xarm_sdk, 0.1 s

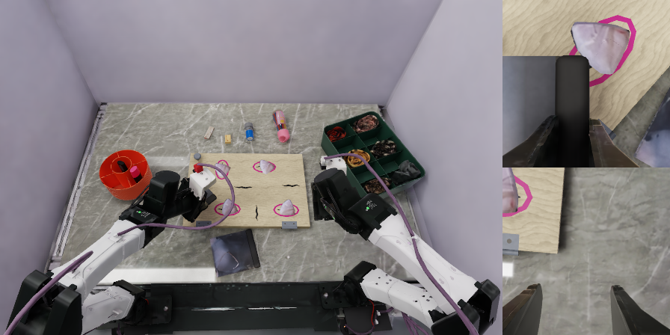R 212 -231 165, 65 -4 -76, 3 -100 8, 43. L 262 108 131, 51 -64 -57, -79 -61 -1, 20. Camera -152 30 972, 53 -7 -85, -8 -100 3
right.set_servo_cartesian([211.9, -231.1, 165.4, 173.7, -40.5, 6.0])
right.set_gripper_position(421)
left.set_servo_cartesian([261.9, 108.2, 130.5, -178.9, -55.2, -53.1])
left.set_gripper_position(195)

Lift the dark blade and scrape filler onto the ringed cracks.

right.set_servo_cartesian([217.7, -270.9, 162.9, 177.3, -39.6, 11.2])
right.set_gripper_position(423)
left.set_servo_cartesian([218.5, 47.9, 107.1, -180.1, -55.5, -64.5])
left.set_gripper_position(0)
